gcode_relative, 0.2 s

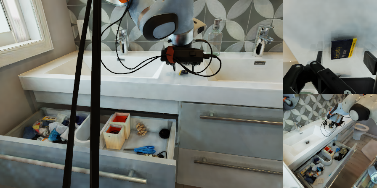R 771 -143 15, 50 -1 -87, -6 100 -4, 73. Camera 19 -272 274, 82 36 -44, 38 -92 -5

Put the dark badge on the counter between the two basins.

G91 G1 X0.0 Y0.0 Z0.0 A0.1 B0.1 C0.2 S87.7
